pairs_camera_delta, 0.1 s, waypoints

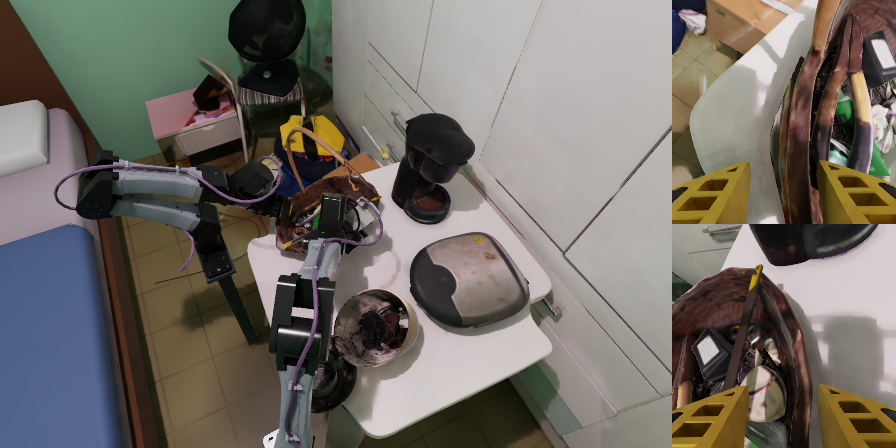R 50 4 1073, 39 -16 91, 63 76 -14, 39. L -154 -46 1146, 54 15 83, 82 14 -56, 38. Camera 959, 0 -59 -81

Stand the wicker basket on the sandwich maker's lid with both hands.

R: position x=+0 y=+20 z=+27 rotation rx=-3.8 ry=-2.6 rz=+0.4 grip=-1 | L: position x=+18 y=+4 z=+9 rotation rx=+1.3 ry=+1.8 rz=-3.0 grip=-9
